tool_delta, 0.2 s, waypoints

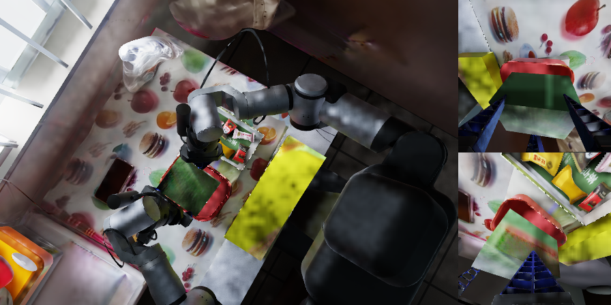R -88 1111 30, -12 92 -37, 98 16 8, 0. L -166 1109 -79, 20 98 4, -81 15 57, 103. Camera 1302, 0 100 7, 100 0 0

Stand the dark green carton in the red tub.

R493496506501499498500 L490500505500498502500
